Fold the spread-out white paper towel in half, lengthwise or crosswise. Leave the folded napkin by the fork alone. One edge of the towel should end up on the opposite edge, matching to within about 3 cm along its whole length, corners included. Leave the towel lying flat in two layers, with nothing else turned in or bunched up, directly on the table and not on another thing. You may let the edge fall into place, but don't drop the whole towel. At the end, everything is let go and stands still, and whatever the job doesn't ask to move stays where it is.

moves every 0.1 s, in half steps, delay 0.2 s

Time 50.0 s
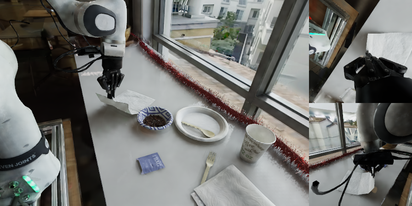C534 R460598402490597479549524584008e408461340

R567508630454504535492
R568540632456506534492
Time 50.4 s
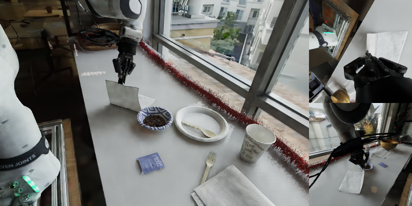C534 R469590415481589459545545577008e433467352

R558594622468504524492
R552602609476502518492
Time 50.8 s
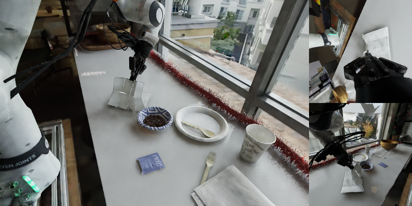C534 R478597432470579447539561569008e458487370

R534566575491502505492
R524548559494502502492
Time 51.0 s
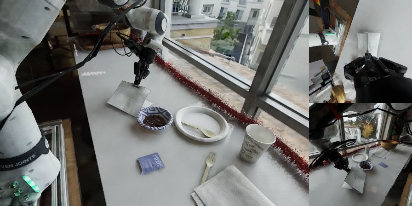C534 R482605438468576444538565566008e463499378

R519538549
R512528534
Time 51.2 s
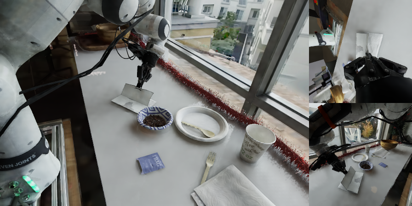C534 R484611442467575443537566565008e465507383

R508522525
R503512516
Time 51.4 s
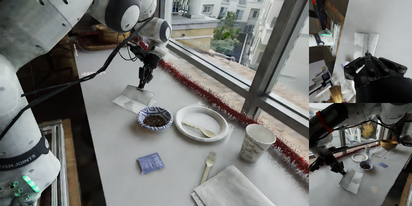C534 R486614445466575443538566565008e465512386

R499506511
R498502507
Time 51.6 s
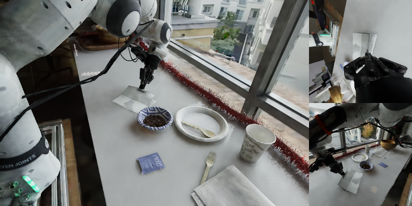C534 R487615447466575443538566564008e465515387

R497500503
R497500503
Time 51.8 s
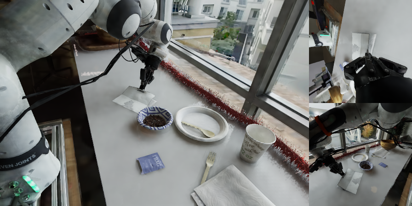C534 R487616447466575443538566564008e465516388

R497502503
R497502503
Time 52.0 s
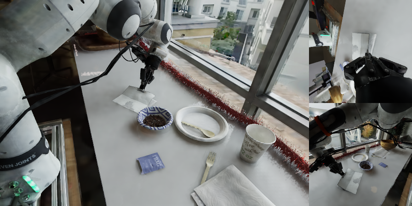C534 R487616447466575443538567564008e465517388

hold
hold
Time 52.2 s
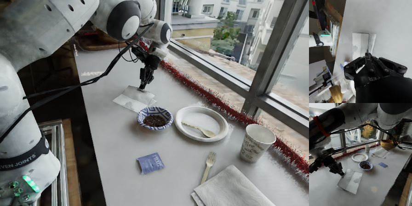C534 R487616448466574442538567564008e465517389

hold
hold
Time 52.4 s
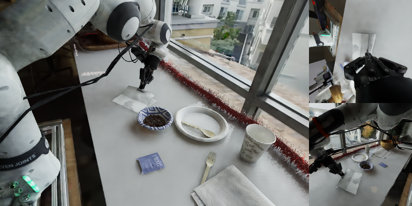C534 R486616448466574442538568563008e464518389

hold
hold
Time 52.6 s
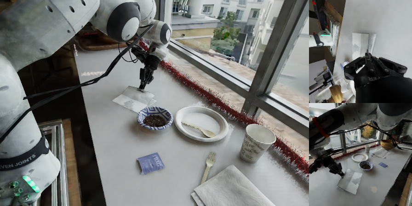C534 R487616448466574442538568563008e464518389

hold
R499498498501498502522
R500496500501498502522
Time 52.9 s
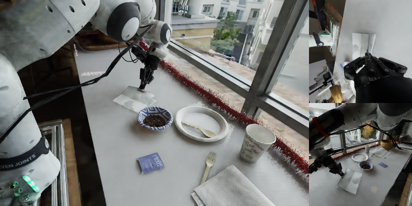C534 R487616448466574442538567563008e465518389

R504482505502500501539
R507468510504500499530
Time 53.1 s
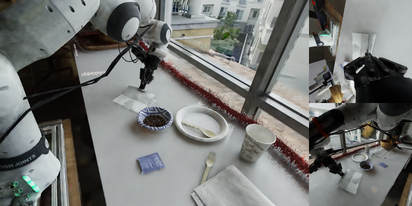C534 R487616448466574441538568563013e465518389

R509438514511500495540
R505412515516500491531
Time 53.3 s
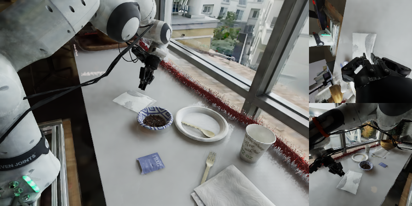C534 R487616448466574442538567564031e464518389

R499388509523500487539
R494376500529500485530
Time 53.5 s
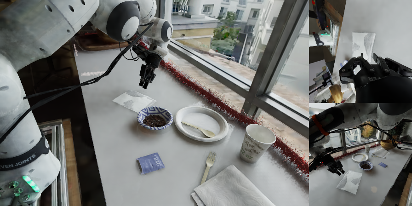C534 R488613449467575443538566565048e464517389

R487390485529500487527
R482410474526500488519
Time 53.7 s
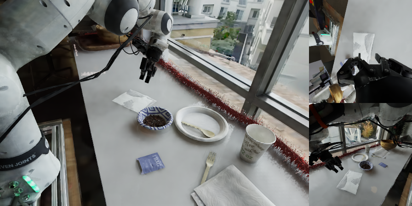C534 R490605452470579447540561568065e463511387

R480448468517500493510
R479480471509502495500
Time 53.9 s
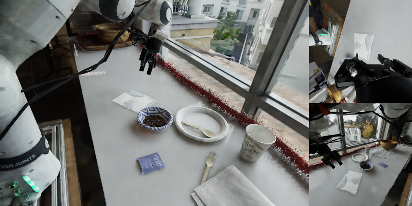C534 R490596453473584453542554573082e462502383

R478500477
R481510485
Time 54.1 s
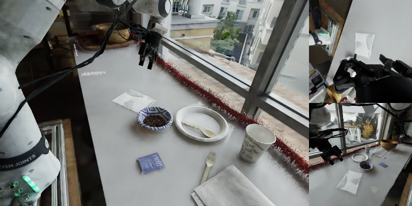C534 R490591452475586455543551575088e460496379

R484508490504504501500
R488504493506504500500
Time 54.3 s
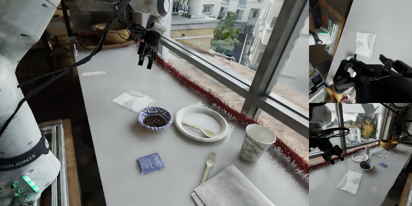C534 R489590450476586455543551575088e459494378

R488500493
R487498491
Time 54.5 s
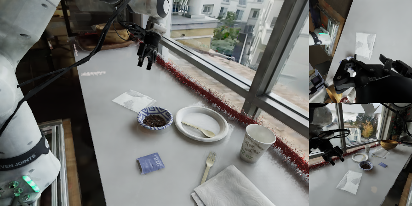C534 R489591450476587456543550575088e459494377

R489498493
R493502496
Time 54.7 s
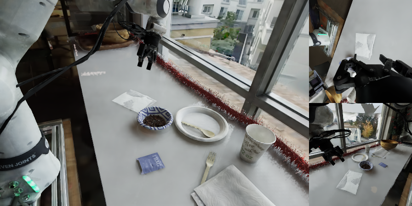C534 R489591450475587458544549575088e459492376

R496504501
R499504502
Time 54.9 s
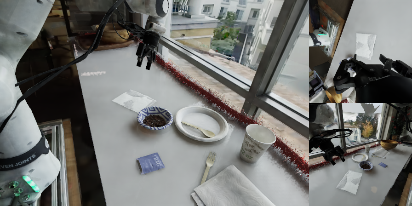C534 R488591449476587458544549576088e458491375

R501504504
R502502506
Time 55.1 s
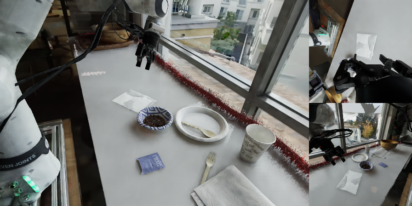C534 R487591449476587458544549576088e458490375

R504502505
R502502506
R502502506
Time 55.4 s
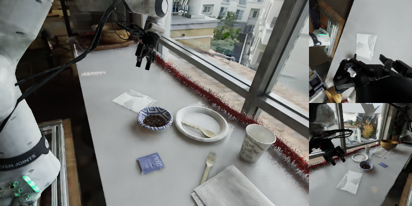C534 R487591449476587458544549576088e458490375

R502502506
R502502506
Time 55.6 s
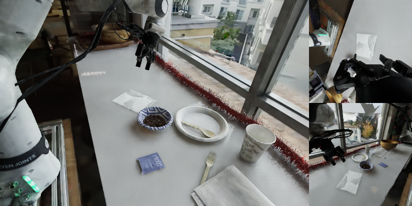C534 R487591449476587458544549575088e458491375

R502502506
R502502506
R502502506
R501502504
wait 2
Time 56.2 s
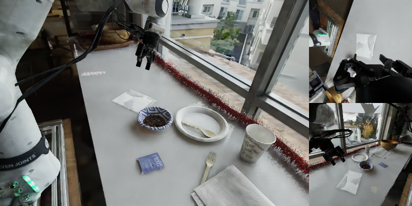C534 R488591449476587458544548575088e458491375

hold
hold
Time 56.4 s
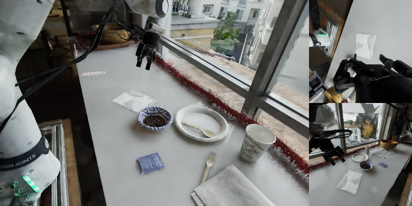C534 R488591450475587458544548575088e459491375

hold
R499498496
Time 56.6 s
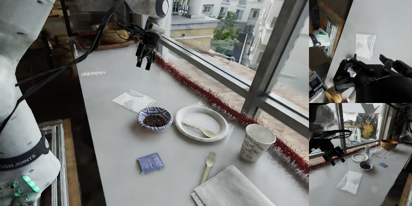C534 R488592450475587458544548575088e459491375

R499498496
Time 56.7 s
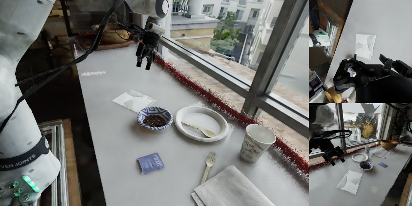C534 R488592450475588458544548575088e459491375

done
